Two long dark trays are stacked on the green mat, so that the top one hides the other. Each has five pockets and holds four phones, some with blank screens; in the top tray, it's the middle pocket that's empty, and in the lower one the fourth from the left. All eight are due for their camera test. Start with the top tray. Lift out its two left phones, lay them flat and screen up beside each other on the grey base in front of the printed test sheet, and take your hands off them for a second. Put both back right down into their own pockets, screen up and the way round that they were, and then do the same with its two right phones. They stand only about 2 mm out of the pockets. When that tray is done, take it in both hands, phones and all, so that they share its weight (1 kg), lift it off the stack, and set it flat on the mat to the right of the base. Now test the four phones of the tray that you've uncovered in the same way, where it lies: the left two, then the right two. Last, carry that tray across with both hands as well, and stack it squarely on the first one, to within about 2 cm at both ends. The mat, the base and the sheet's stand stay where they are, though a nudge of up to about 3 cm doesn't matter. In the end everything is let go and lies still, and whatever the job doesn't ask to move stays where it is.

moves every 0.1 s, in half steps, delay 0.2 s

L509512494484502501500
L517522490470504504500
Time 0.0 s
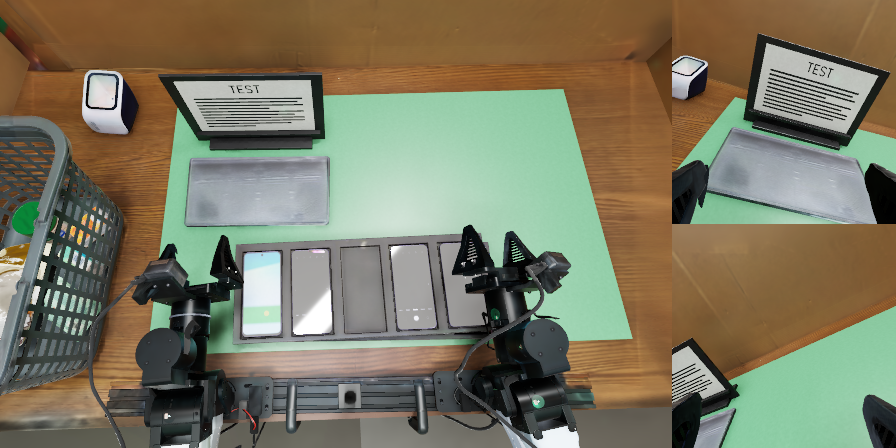C572 R566655299489501599588547509095 L442654287491505599596476510095

L522512486465504505500
L519490487470504508500
L516492487470502508500
L514498488467500509500
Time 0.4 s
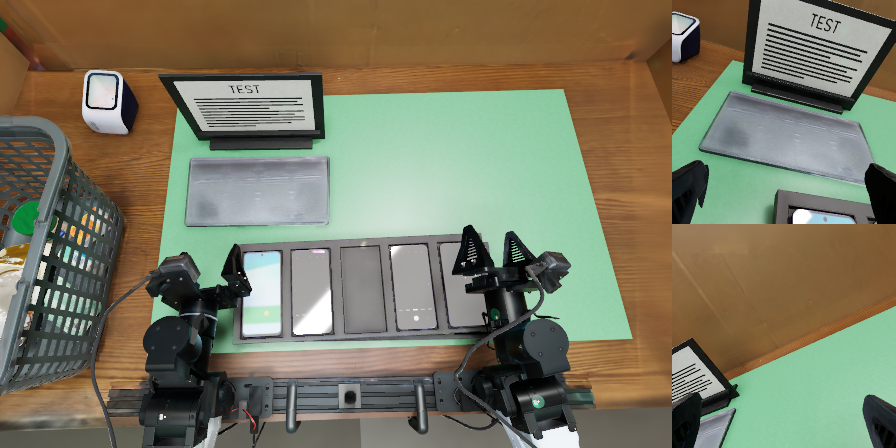C572 R566655299489501599588547509095 L445661285495526596597478511095

L514500488465500507500
L513498489467500506500
L513498492468498504500
L517498493468500504500
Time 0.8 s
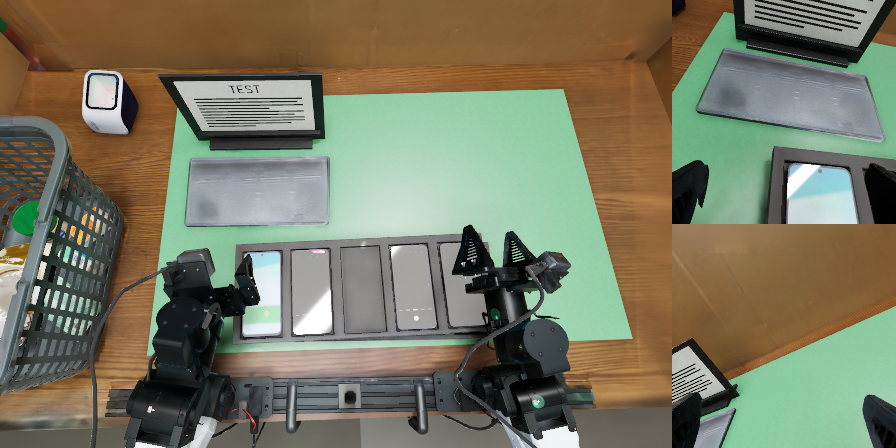C572 R566655299489501599588547509095 L449665282498549587598486511095

L519500494468500504500
L519500494468500504500
L521502495466500503500
L522502496466500503500
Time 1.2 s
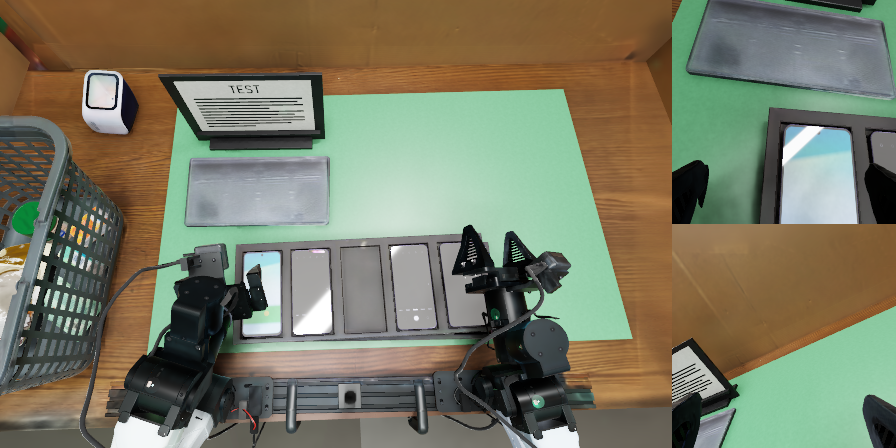C572 R566655299489501599588547509095 L453668279498569572599492510095

L524504497466502503500
L527504497467502501500
L530504496468504500495
L533502499471504496495
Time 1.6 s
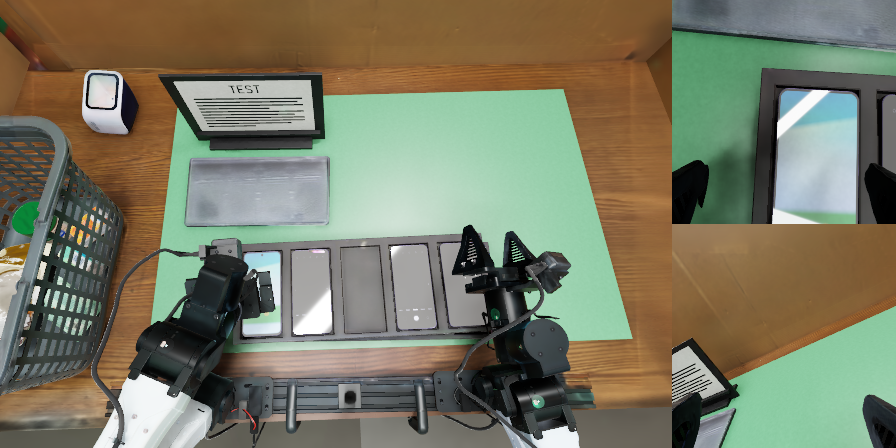C572 R566655299489501599588547509095 L455672277496585553600499510095

L530498502478504497500
L523498506489502495500
L517498510499500494500
L515498510502500494500
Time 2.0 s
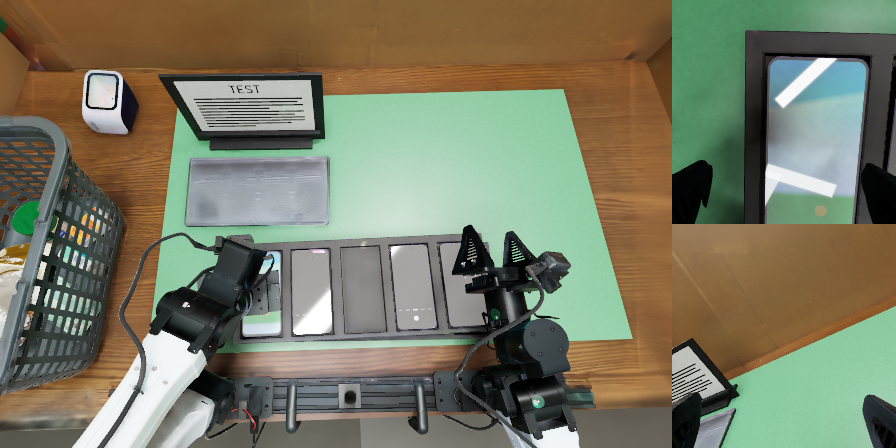C572 R566655299489501599588547509095 L458675275494593536600504508091

L513504509
L511510505
L508512503
L505512496
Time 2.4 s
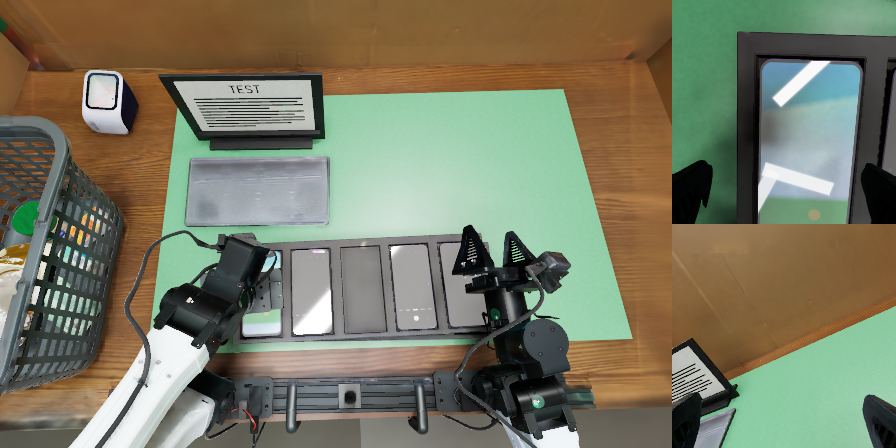C572 R566655299489501599588547509095 L459675276495593536600502508091

L505508496
L506504499
L506504499
L506504499
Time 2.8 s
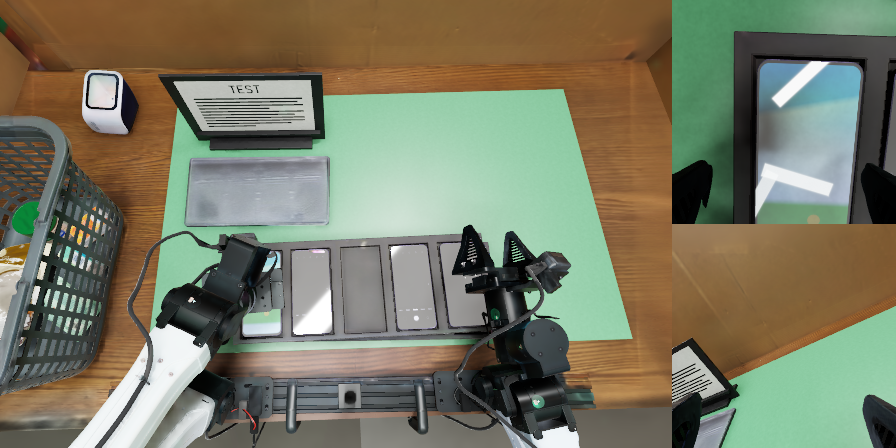C572 R566655299489501599588547509095 L459676276495593536600502508091

L506504499
L503502500
hold
hold
hold
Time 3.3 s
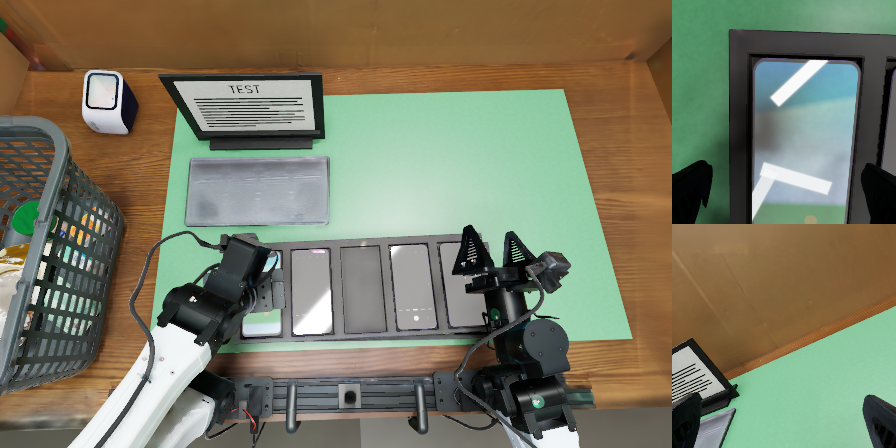C572 R566655299489501599588547509095 L460677276496593535600501508091

L505506496
L509510494
L511514491
L510512493
L507512493502500501500
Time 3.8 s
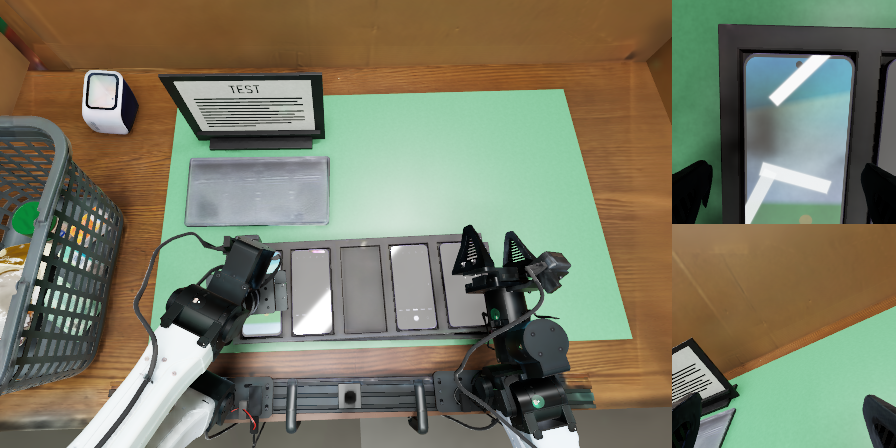C572 R566655299489501599588547509095 L461678276497594535600501507091

L505510493
L502508494
hold
L496500502
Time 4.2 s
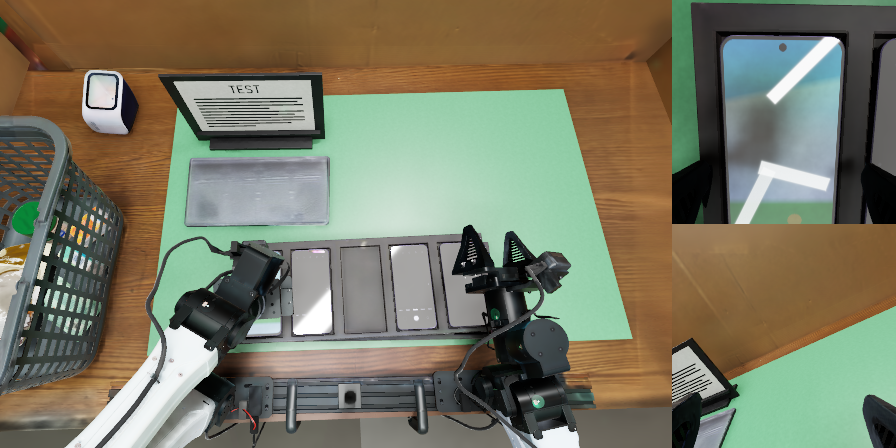C572 R566656299489501599588547509095 L464680274499594535600500505091

L494498505
L492498504
L492498504502498504500
L492498504502498504500
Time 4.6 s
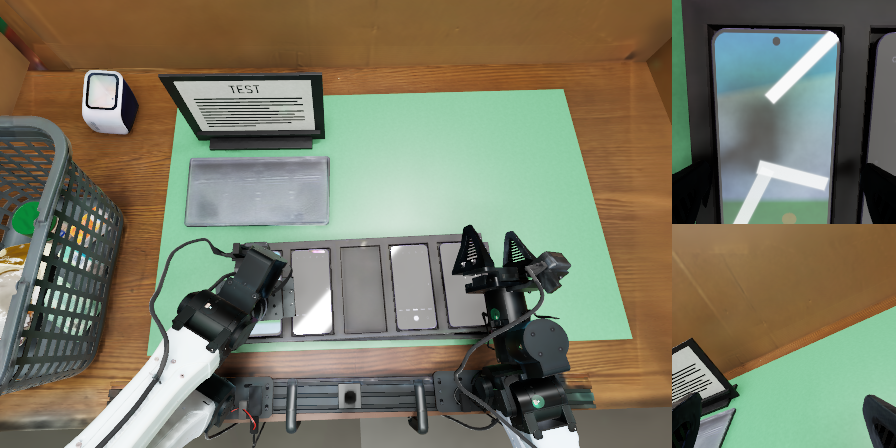C572 R566656299489501599588547509095 L464680274499594535600499506091

L492498504
L493498503
L496498502
hold
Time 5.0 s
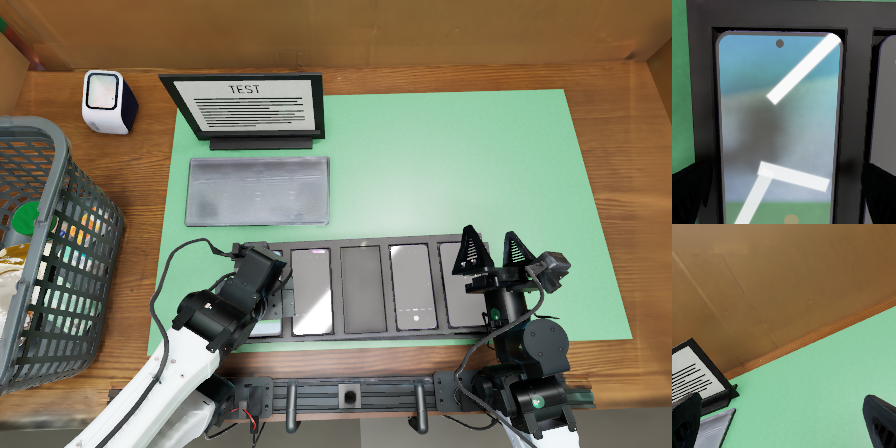C572 R566656299489501599588547509095 L464680274498594535600500506091

hold
hold
hold
L497512498499500502500
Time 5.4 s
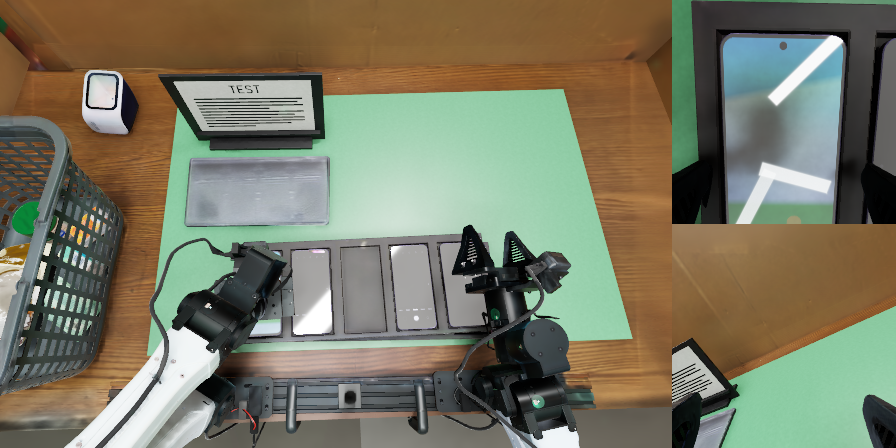C572 R566656299489501599588547509095 L464680274497593536600501506091

L493526495
L495528494
L495524494
L497514498
L498514496
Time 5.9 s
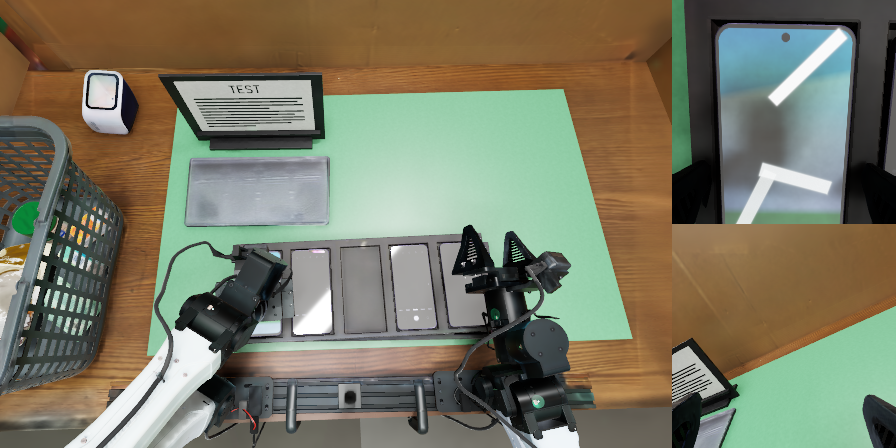C572 R566656299489501599588547509095 L463683274497593536600501506091

L498512496
L497512498
L497512498
L497512498
L498512496499500502473
L498512496499500502473
L499512494497500500487
L500512493494500501489
